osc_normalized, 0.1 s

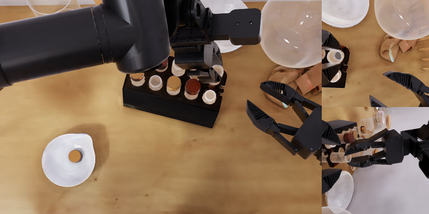R 350 -189 158, 64 75 -18, 76 -65 0, 41. L 414 -112 132, -6 -41 -91, -99 13 0, 23. Camera 149 -4 858, 25 0 -97, 0 -100 0

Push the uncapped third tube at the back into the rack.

[0.000, 0.000, 0.000, 0.000, 0.000, 0.000, 0.10, 0.002, 0.000, -0.005, 0.000, 0.000, 0.000, 1.00]
